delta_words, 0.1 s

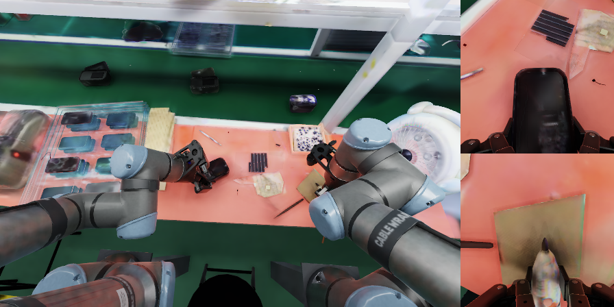R 309 649 158, 11 98 -17, 83 0 56, 34. L -86 641 229, 45 87 21, 43 0 -90, 70. Camera 673, -2 90 43, 100 2 0

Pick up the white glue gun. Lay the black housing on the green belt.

R left 4 up 46 away 3 cw 2 close 34 L left 14 up 32 away 22 ccw 3 close 40
